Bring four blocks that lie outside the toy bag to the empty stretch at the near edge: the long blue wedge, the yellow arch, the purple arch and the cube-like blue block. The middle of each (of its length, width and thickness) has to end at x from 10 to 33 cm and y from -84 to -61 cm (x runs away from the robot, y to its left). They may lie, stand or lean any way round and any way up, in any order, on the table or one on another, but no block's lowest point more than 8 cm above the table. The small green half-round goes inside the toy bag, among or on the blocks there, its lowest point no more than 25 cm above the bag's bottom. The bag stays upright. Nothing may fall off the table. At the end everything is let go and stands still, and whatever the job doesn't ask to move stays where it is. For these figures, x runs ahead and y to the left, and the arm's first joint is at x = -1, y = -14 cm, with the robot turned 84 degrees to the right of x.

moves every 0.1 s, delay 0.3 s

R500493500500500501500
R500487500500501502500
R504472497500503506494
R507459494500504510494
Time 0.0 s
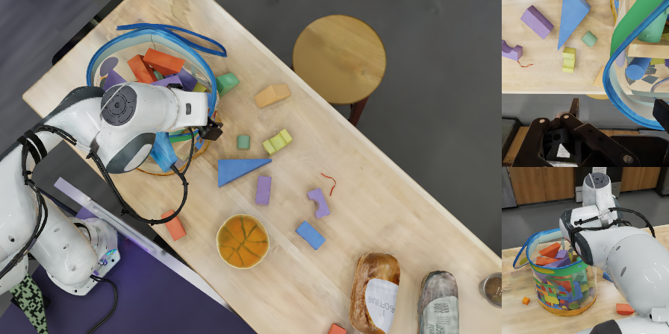C581 R470791326535591522434508575089e360725231

R520467487500507515494
R532481483500508519500
R545510478498509524500
R555532476497510527500
R557548476495511530500
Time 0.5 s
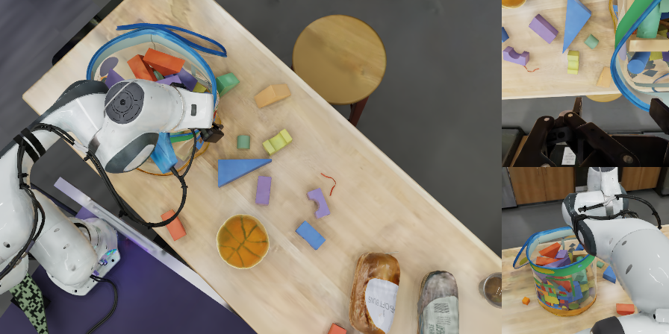C581 R473781321528594520439502579083e364724234

R557556477494512530500
R549562480493512530500
R542565482492512529500
R527570487492512528500
R515573490492511526500
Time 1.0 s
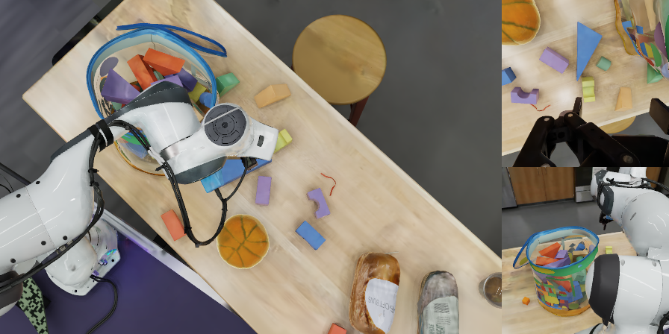C581 R490799309496599513455487588083e385720248

R500571495493509523500
R490568499494508520500
R486553502496506515500
R485540504497505511500
R487523504499504507500
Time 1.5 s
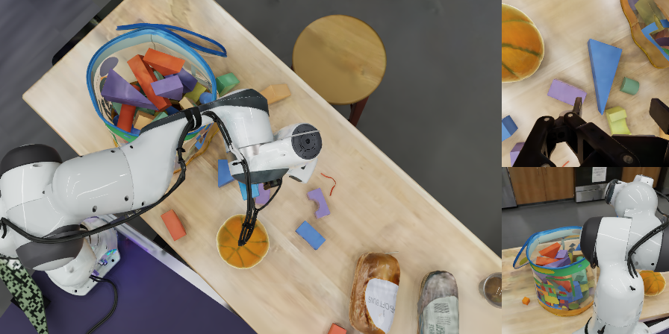C581 R494828303466594504473486595083e407725267

R489512505501504504500
R492503506502503502500
R494498506502503501500
R496497506502503500500
R496497506502503500500
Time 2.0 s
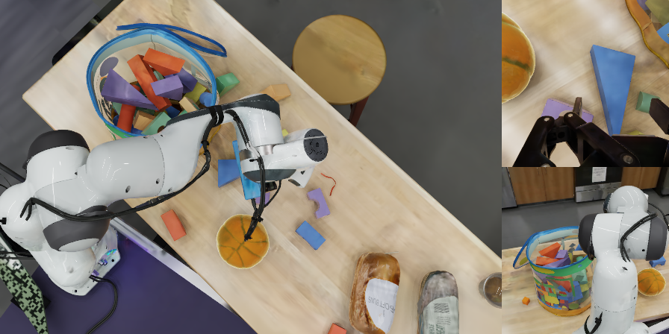C581 R491841303458591501476488596083e414729273

R496497506502503500500
R496497506502503500500
R497497505
R497497503
R498497501
R498497499
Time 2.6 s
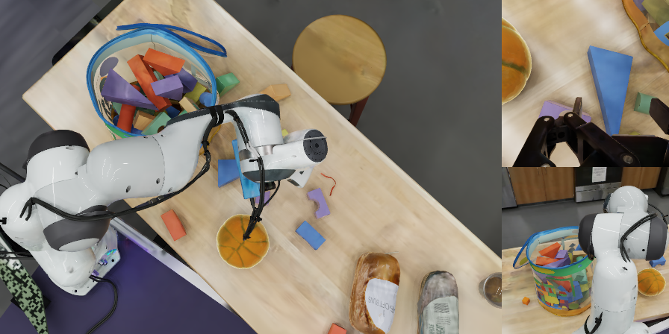C581 R490841304457590502478487597083e414728273

R498497499
R499498499
hold
hold
hold
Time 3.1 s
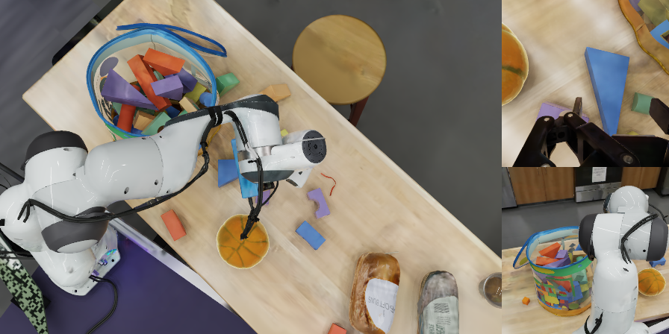C581 R490840304458591504479486597083e413728273

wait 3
R498506500
R495511501
R487526502
R481538503500499501500
R479541502
R480540502
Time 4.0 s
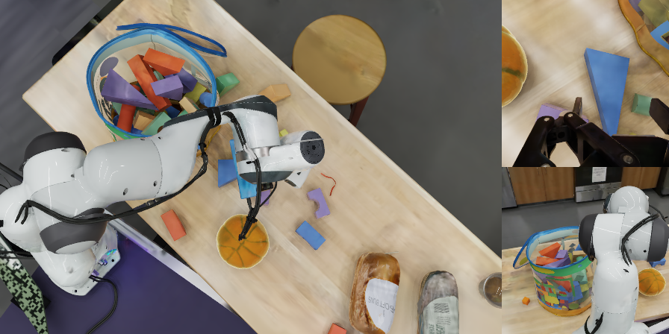C581 R488842304458591504479486597083e413728273

R486533501
R491528501
R495521501
R498516501
R501512501
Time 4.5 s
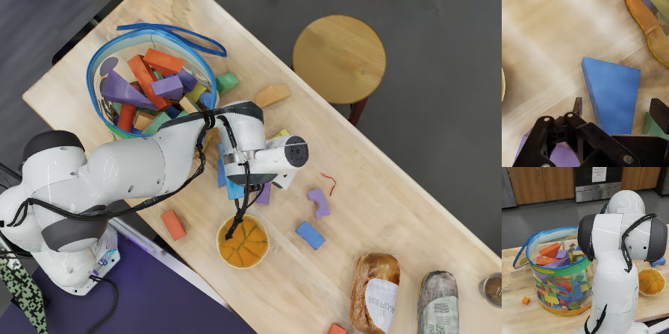C581 R481855305458591504480486597083e413728273

R502509502
R503507502500497500500
R503507502500497500500
R503507502500497500500
R503506501500497500500
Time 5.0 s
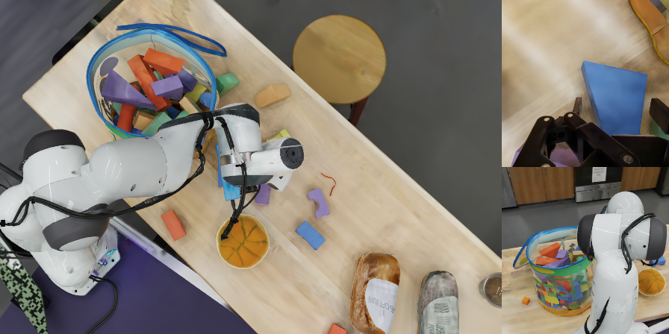C581 R480857305458591504480487597083e413728274

R503506501500497500460
R503505500500498501460
R504503499500499501460
R504500499500499500460
R504499499500500500460
R502500500500500500460
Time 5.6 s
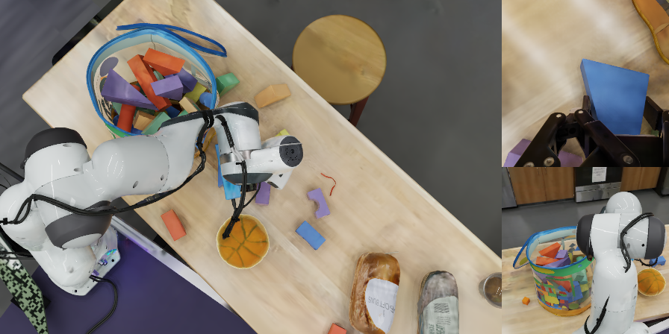C581 R480859305458591503478486597056e414729275

R502496500500500501460
R503492500500500501460
R508480499
R512470499
R516459498
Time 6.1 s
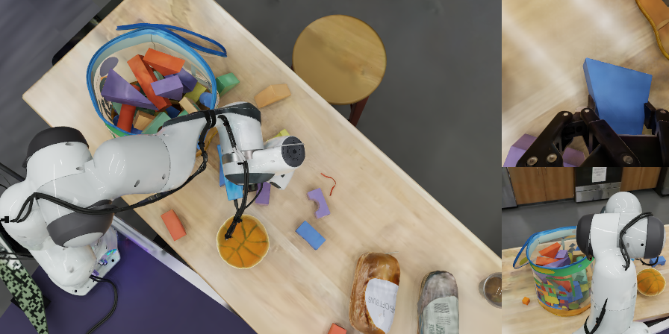C581 R481859305458591503477486596055e414729275

R518453497
R514458495
R510465494
R503476492
R498485491
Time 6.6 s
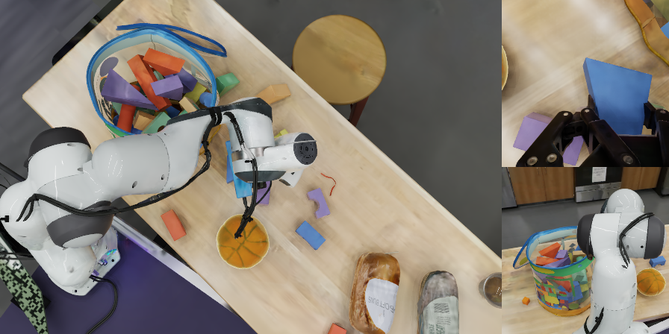C581 R488847307457590505478484596055e415729275

R496490491
R495491490
R495491490
R495491491
R496491492
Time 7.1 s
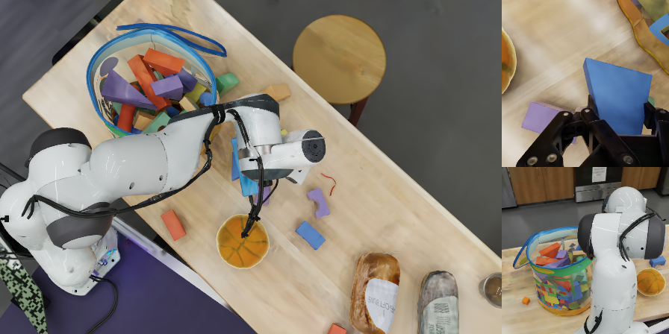C581 R490844307457590505478484596055e415729274

R496492496
R496494499
R496497501
R496500501
R497503500
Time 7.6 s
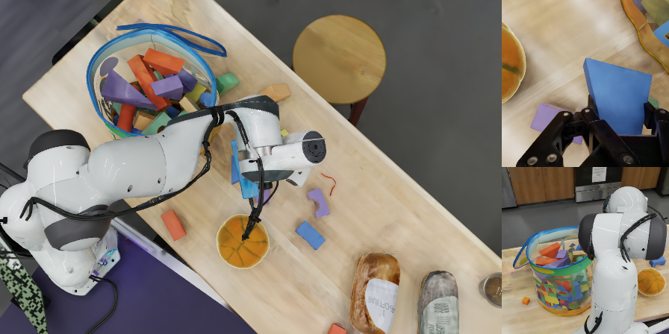C581 R489842304457590503477486596054e414729274

R498503499
R500503499
R501502499
R502501500
R502501500
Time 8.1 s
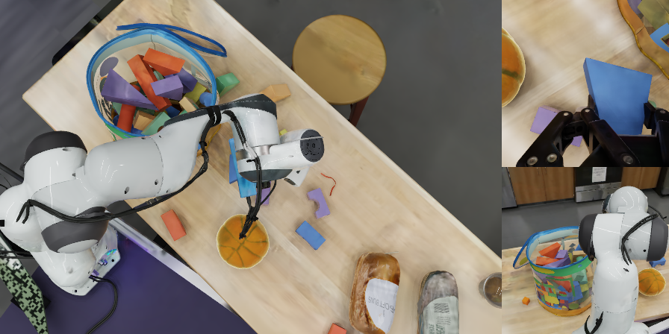C581 R488842304457590503478486597054e413728273

R502501501
hold
hold
hold
hold
R505496499500499500490
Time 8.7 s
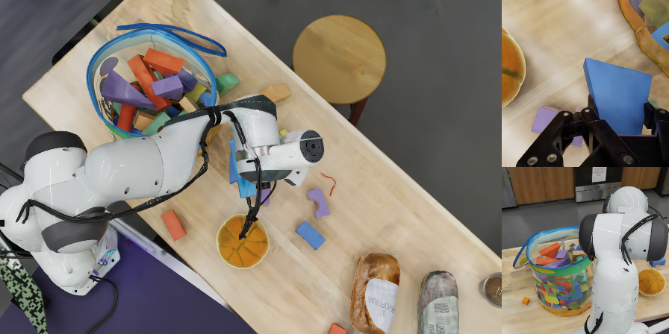C581 R488842304457590503478486597054e414728273

R510493498500498499490
R529490490500495499490
R546488483500492499490
R564489468500488500490
R576495457500485501490
R580502445499483502490
R579508439498481503490
R572510433497480503490
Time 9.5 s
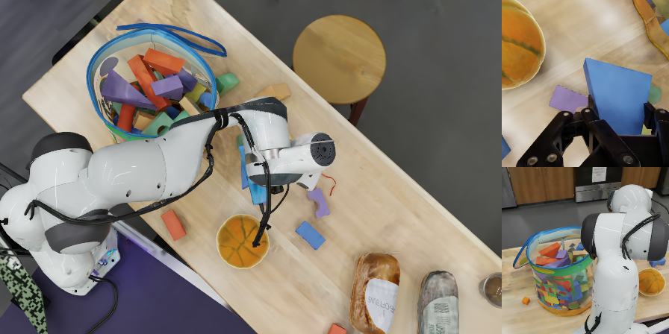C581 R501836297461592501470486594054e419731273

R566510431497479503490
R556509427498479503490
R549508423498479504490
R539509419498479504490
R532510416498479504490
